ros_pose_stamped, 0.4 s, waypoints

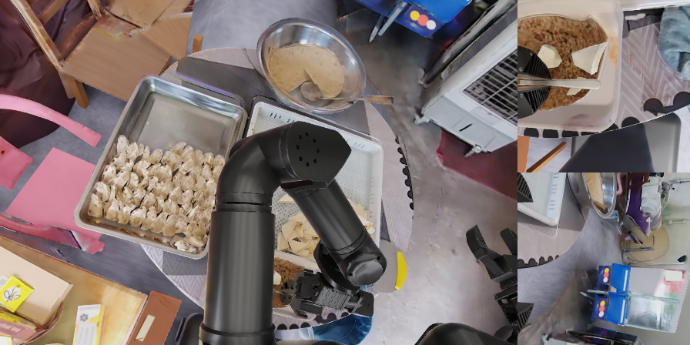R 474 -334 279, 93 26 -28, 27 -96 0, 94. L 182 72 90, 0 8 -100, -100 -8 -1, 7. Camera 67 346 913, 43 -12 -89, 28 -92 26
right_pose: {position: {x: 0.4741, y: -0.3337, z: 0.2788}, orientation: {x: -0.792, y: -0.106, z: -0.596, w: 0.082}}
right_gripper: {position: 0.0944}
left_pose: {position: {x: 0.1819, y: 0.0719, z: 0.0898}, orientation: {x: -0.735, y: 0.677, z: 0.027, w: 0.031}}
left_gripper: {position: 0.0070}

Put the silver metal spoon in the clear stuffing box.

left_pose: {position: {x: 0.1804, y: 0.0719, z: 0.0721}, orientation: {x: -0.736, y: 0.676, z: 0.030, w: 0.031}}
left_gripper: {position: 0.0018}
